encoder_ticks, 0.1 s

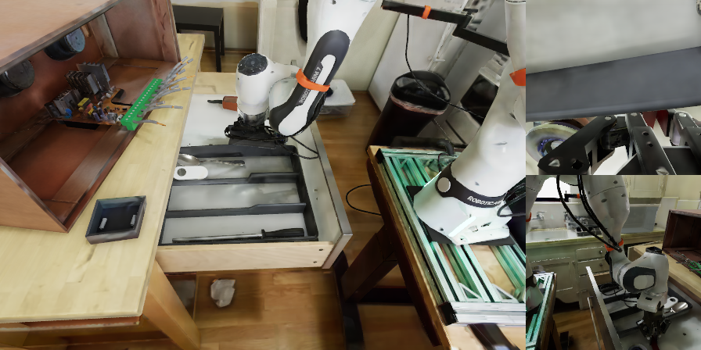R joints -16 38 -12 -122 -29 163 98, 503 -284 -178, -3 -28 -96, 100 -9 0, 23. Camera 494 381 414, -3 -67 -74, -100 -2 6
1868,2480,1916,665,1722,3898,3158,23

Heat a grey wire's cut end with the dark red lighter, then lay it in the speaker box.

1853,2449,1928,656,1723,3881,3130,0
